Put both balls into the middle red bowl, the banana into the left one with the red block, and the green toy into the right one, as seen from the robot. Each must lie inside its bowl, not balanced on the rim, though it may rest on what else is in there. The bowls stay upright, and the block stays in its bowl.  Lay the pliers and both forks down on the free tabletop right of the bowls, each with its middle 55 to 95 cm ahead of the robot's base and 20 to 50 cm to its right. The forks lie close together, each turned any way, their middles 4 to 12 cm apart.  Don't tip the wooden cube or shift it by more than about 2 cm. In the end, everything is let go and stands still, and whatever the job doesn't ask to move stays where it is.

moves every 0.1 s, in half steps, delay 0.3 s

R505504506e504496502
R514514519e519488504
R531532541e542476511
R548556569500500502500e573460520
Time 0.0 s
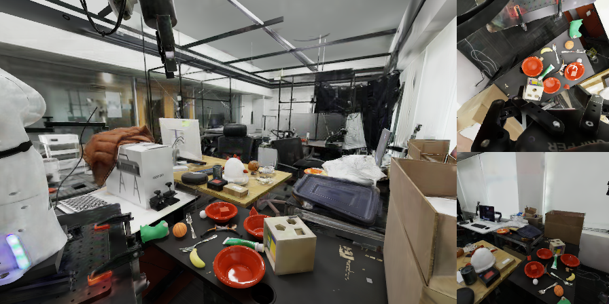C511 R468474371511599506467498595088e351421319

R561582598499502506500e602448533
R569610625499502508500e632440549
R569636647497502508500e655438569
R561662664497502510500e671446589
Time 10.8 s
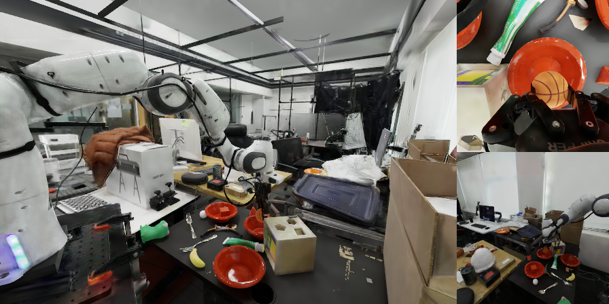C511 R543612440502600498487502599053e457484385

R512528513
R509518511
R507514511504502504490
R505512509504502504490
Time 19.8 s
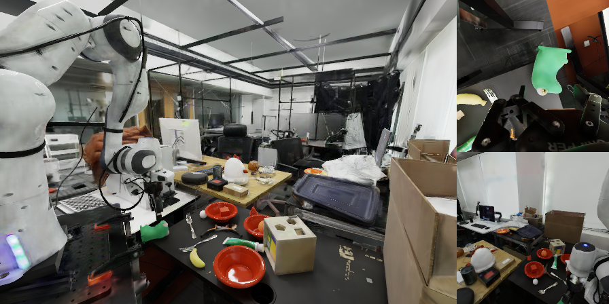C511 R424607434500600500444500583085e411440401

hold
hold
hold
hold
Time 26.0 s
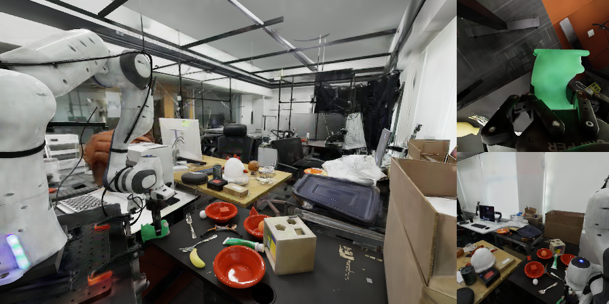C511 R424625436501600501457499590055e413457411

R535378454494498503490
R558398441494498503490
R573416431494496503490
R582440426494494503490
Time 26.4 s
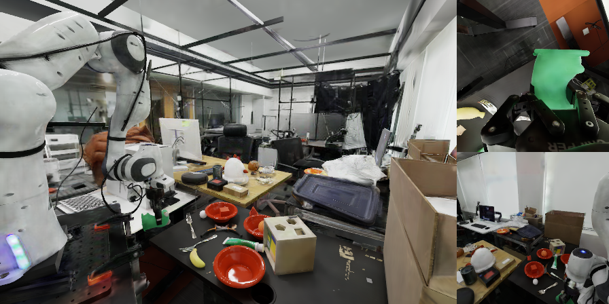C511 R425613437501600502458498591055e412446405

R584456426496492502490
R582470428496492502490
R581476430496490502490
R581478432496490500490
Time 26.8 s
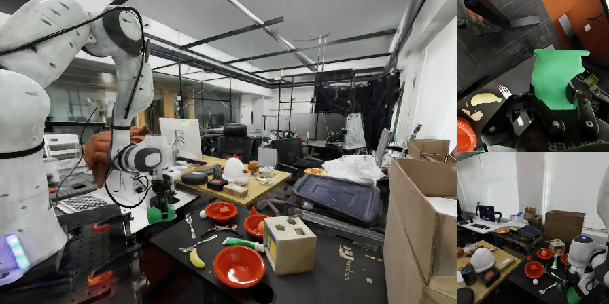C511 R434604432501600502460499592055e416438397

R579478437496490500490
R582478438496492502490
R584478440496492502490
R588480442496492502490
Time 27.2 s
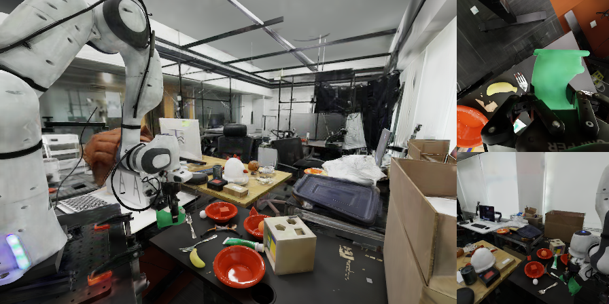C511 R447603423501600502460499592055e425436391

R586480444496490502490
R584482446496490502490
R583482448498490502490
R583484448498490502490
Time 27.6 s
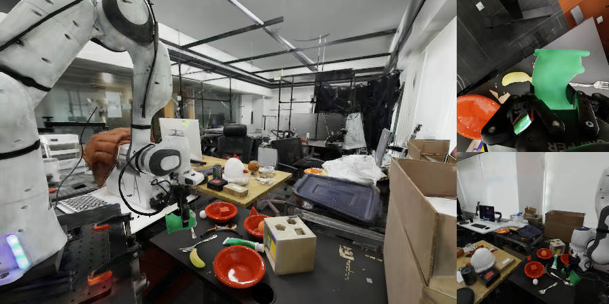C511 R461602414501600501461499592055e433436384

R583486448498490502490
R582488446496490502490
R584490446496492502490
R584494446496492504490
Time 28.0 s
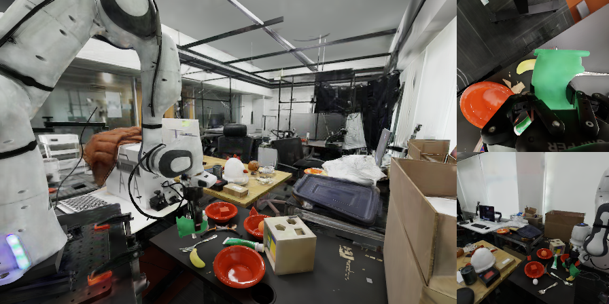C511 R474601407501600501460499592055e439437377

R585496448496490504490
R587498448498490504490
R586500446498490502490
R586502446498490502490
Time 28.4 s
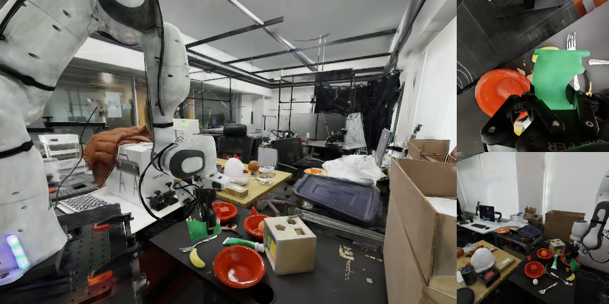C511 R486600400501600501461500592055e444437369

R586502446496490502490
R585510448496490502490
R585516448496490502490
R575538453496490504490
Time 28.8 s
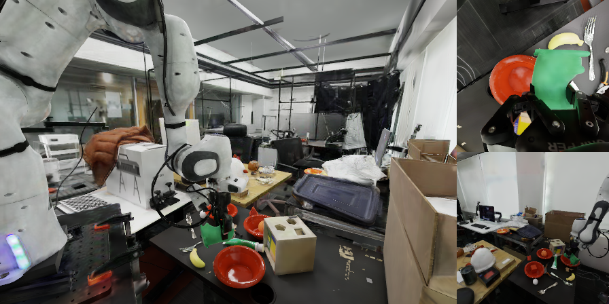C511 R497600393502600501460499592055e449438363

R566556458496492504490
R545550471498492504490
R530556480498490502490
R521556488498490502490
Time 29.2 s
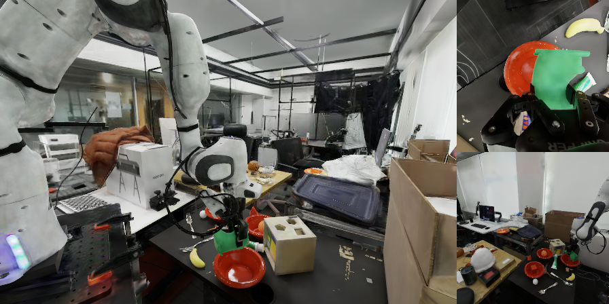C511 R510602386502600501460500592055e454443358

R515542490498490502490
R515538490498490500490
R515534490498490498490
R515522490498492498490
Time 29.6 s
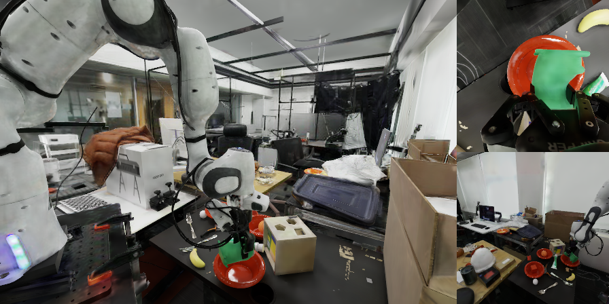C511 R513610384500600501460499592055e459450357

R513522488498492498490
R513518486498492498490
R513518486498492498490
R513516486498492498490
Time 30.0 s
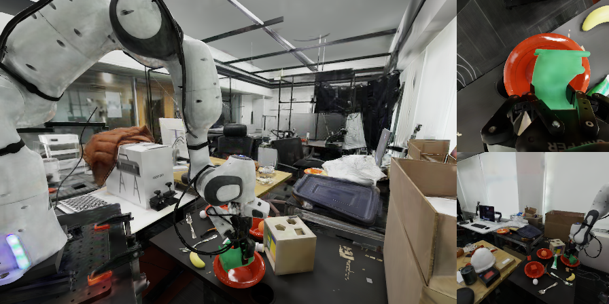C511 R514616384499600501460499592055e461455357

R512516485498492498490
R512516485498490496490
R512516485498490496490
R512512485496490496490
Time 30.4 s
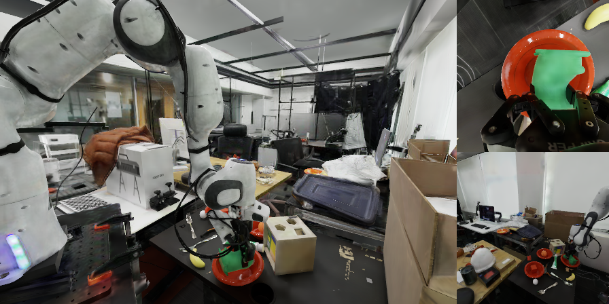C511 R514618385499600501460498592055e462457358

R512506485496492498490
R510506485496492498490
R510504485496492498490
R508504483496492498534
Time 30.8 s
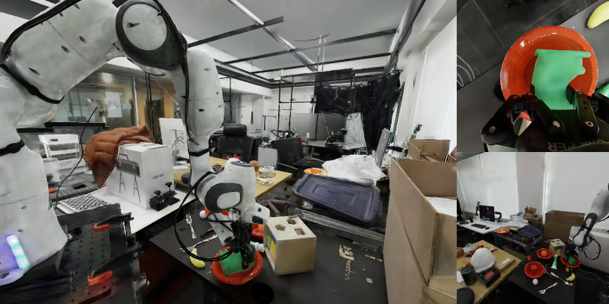C511 R514620385499600502460498592055e463459358

R508504483496492498534
R508504485496492498534
R507502489498494500526
R504498498498496500517
